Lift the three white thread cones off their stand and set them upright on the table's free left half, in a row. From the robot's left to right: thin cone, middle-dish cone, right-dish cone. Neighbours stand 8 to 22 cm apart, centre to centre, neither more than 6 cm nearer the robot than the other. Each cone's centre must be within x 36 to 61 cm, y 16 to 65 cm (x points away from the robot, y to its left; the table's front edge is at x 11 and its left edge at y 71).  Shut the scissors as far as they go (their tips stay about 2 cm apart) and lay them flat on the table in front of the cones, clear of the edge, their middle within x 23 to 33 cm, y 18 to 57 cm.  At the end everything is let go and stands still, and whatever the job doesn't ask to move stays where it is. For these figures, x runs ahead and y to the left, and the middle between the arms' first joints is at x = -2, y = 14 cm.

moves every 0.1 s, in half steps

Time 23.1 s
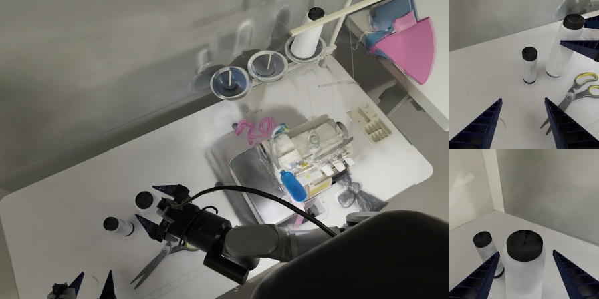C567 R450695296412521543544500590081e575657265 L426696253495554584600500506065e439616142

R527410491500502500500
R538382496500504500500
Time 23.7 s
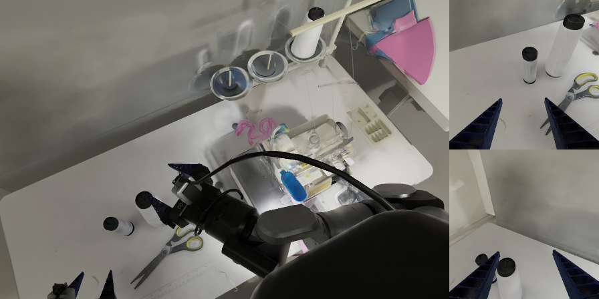C567 R466664304418524552554500584081e587651277 L426696253495554584600500506065e439616142

R553428599502516501500e531474536
R549448610502514501500e532472534
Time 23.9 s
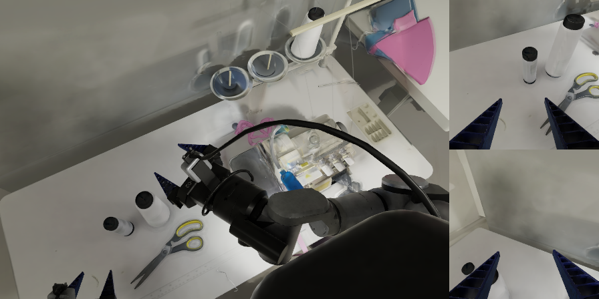C567 R471658314421524556558500581081e590648281 L426696253495554584600500506065e439616142

R547472624500516500505
R542480627502514501505
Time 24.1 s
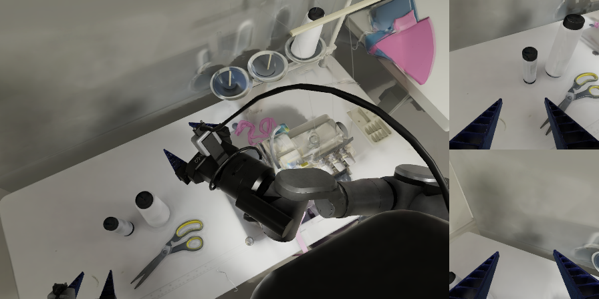C567 R476655327424524560562501578084e594645285 L426696253495554584600500506065e439616142

R542492631502514501500
R541494630501514498500
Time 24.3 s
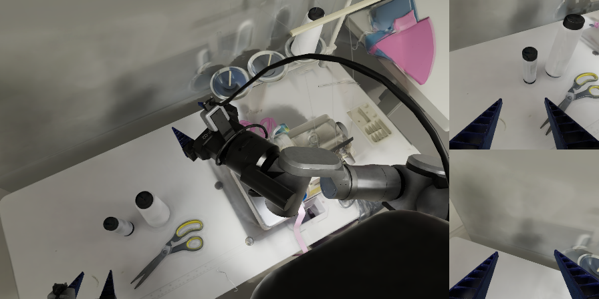C567 R480655340427524564566501575085e596641288 L426696253495554584600500506065e439616142

R543496629501514498500
R545494630502514501500
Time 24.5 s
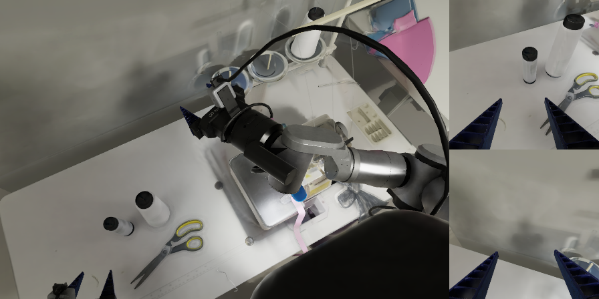C567 R485655353430524567569500572085e598637292 L426696253495554584600500506065e439616142

R557502626500516500500
R566502621500518500500
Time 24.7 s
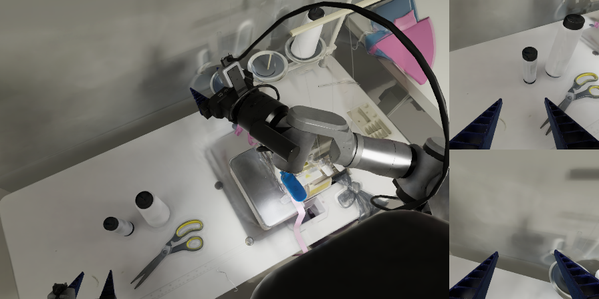C567 R491655366434524571574501568085e599635294 L426696253495554584600500506065e439616142

R576506612503520499500
R584508607503522499500
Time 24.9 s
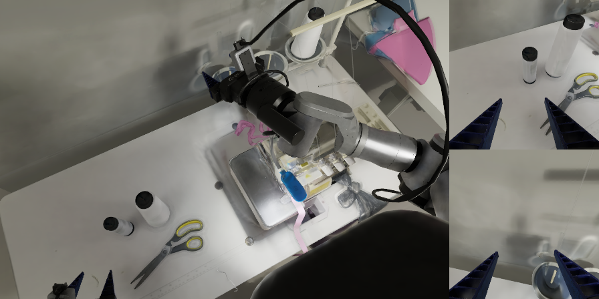C567 R499656377440523576578500562085e601633294 L426696253495554584600500506065e439616142

R598516593502524501500
R609522582502524501500e519514480
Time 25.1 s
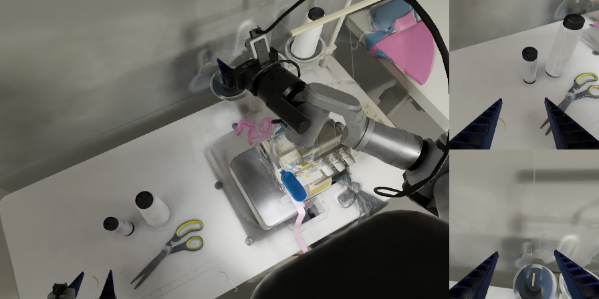C567 R509657386446522581583500555085e602633293 L426696253495554584600500506065e439616142

R617526568500524500500
R619524563501526503500
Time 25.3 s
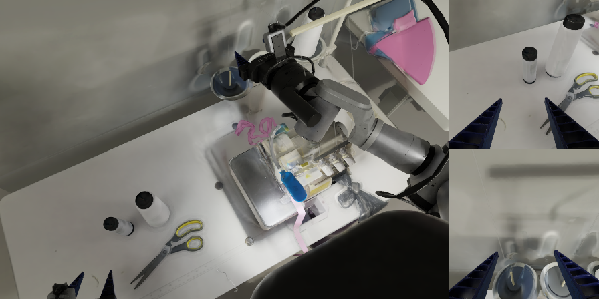C567 R521660393453522586588500548085e605635291 L426696253495554584600500506065e439616142

R624520556502526501500
R626522552500526500500
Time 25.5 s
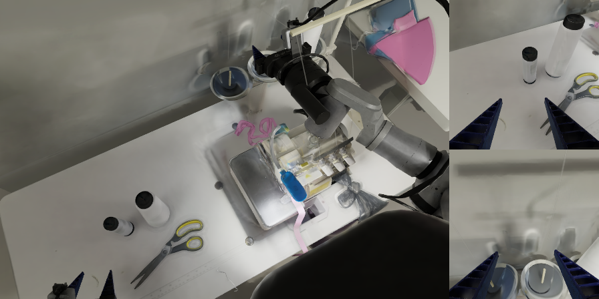C567 R534662399462521590592500539085e607636289 L426696253495554584600500506065e439616142

R627516549502526501500
R629516545502526501500
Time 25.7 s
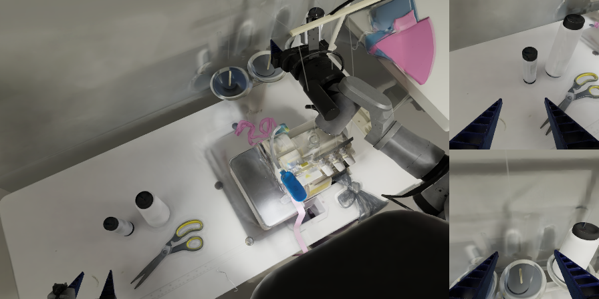C567 R547663404470520593595500531085e609636287 L426696253495554584600500506065e439616142

R623514538502524501500
R618512534502522501500
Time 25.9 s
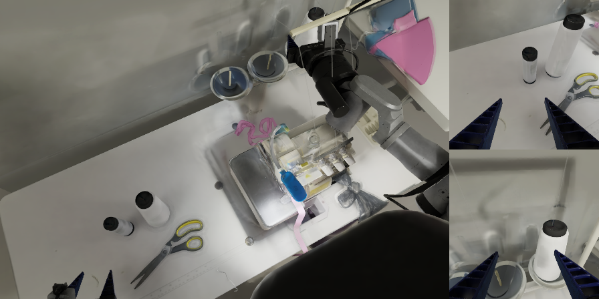C567 R560664408478519596597500523085e611636285 L426696253495554584600500506065e439616142

R587510524500516500500
R559508515500512500500
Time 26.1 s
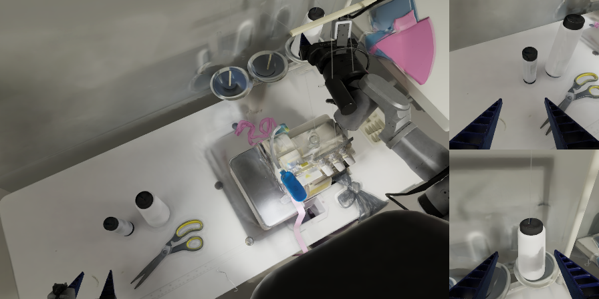C567 R568665410483519597599500517085e611636285 L426696253495554584600500506065e439616142

R525500508
R506504500
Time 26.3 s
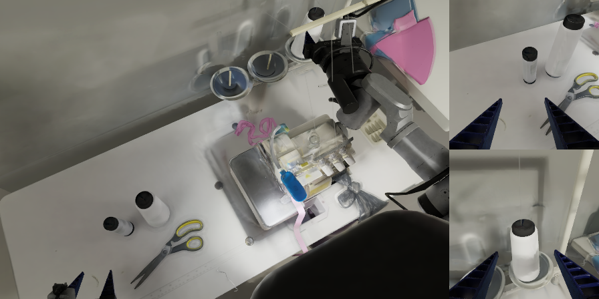C567 R570665411485519597599500515085e611637284 L426696253495554584600500506065e439616142

hold
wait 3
R496512522
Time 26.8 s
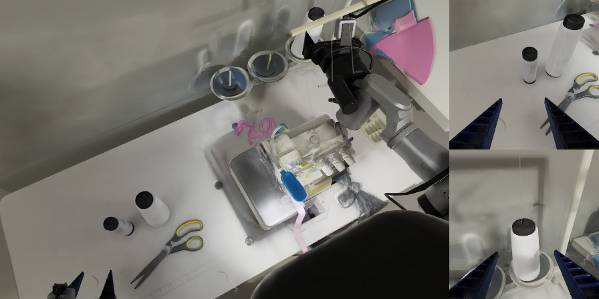C567 R570666411485519597599500516085e610637285 L426696253495554584600500506065e439616142

R491522544
R487524559
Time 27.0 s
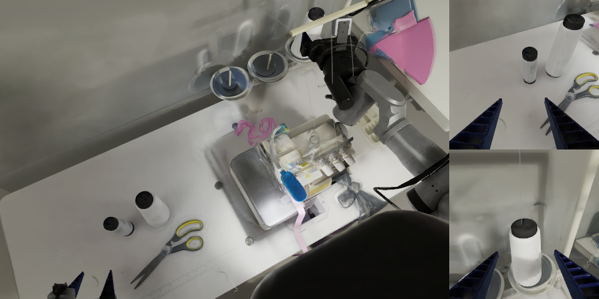C567 R569668416484519597599500516085e605637288 L426696253495554584600500506065e439616142

R487524566
R491516555499500502489
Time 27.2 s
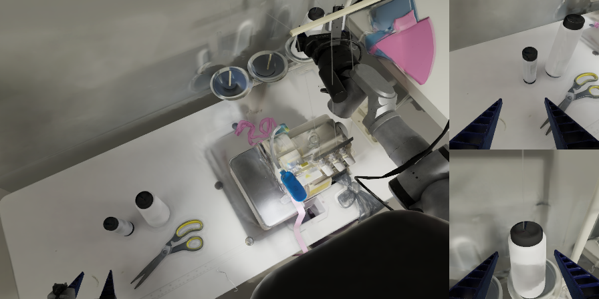C567 R567671423484519597599500516084e598636292 L426696253495554584600500506065e439616142

R497510540497502501489
R500504526500502500494
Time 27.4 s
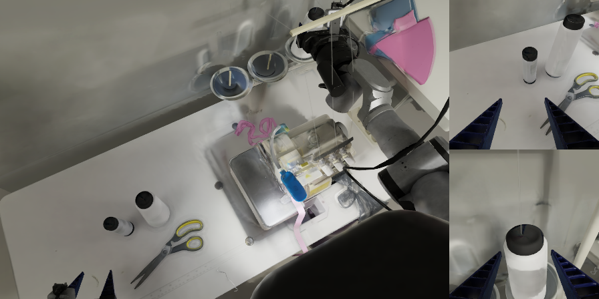C567 R567671426484519597599500516076e593635295 L426696253495554584600500506065e439616142

R496500516
R501500507500500500460
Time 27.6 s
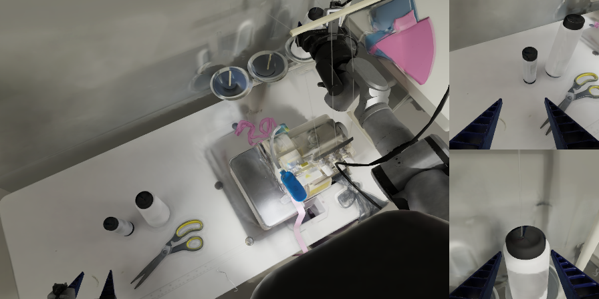C567 R567672427484519597599500516069e591635296 L426696253495554584600500506065e439616142

R501496503500500500460
R499496502500500500460
